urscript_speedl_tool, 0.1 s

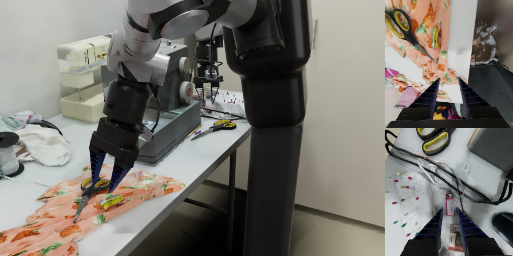R 64 552 1568, 6 96 -28, -99 3 -12, 35. L -197 465 777, -27 95 -15, 80 13 -59, 49. Camera 586, 0 39 92, 100 0 0

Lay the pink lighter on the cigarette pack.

speedl(in_tool([0.005, 0.004, 0.025, -0.01, 0.02, -0.01]), a=5) # right
rq_move(168) # right
speedl(in_tool([0.000, 0.000, 0.000, 0.00, 0.00, 0.00]), a=5) # left
rq_move(131) # left
